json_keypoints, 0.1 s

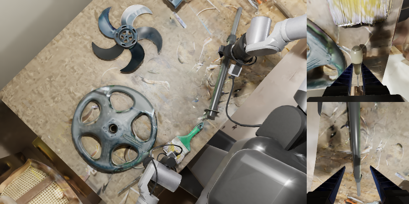R 181 -473 105, -1 6 -100, 96 27 1, 79. L 199 148 37, 5 13 -99, -94 34 0, 26. Camera 307 -32 1166, 5 -8 -100, -83 -56 0
{"right": {"points": [182.2, -480.2, 225.2, 133.4, -486.2, 105.0, 228.6, -459.1, 105.8]}, "left": {"points": [193.3, 132.3, 156.3, 177.0, 155.4, 37.4, 220.4, 139.9, 37.4]}}

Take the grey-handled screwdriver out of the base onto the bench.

{"right": {"points": [182.0, -480.9, 224.7, 132.9, -488.2, 104.9, 226.9, -460.2, 104.9]}, "left": {"points": [193.1, 132.2, 149.7, 189.1, 151.2, 30.9, 208.0, 144.4, 30.9]}}
